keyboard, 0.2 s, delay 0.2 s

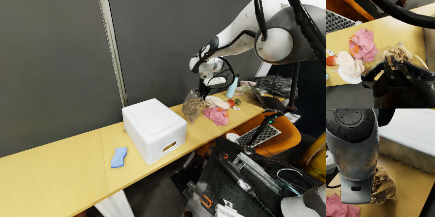R 300 391 720, 8 100 -6, -95 6 -30, 21. Camera 568, 1 55 83, 100 -2 0

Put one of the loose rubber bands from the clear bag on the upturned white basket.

> r34 x21
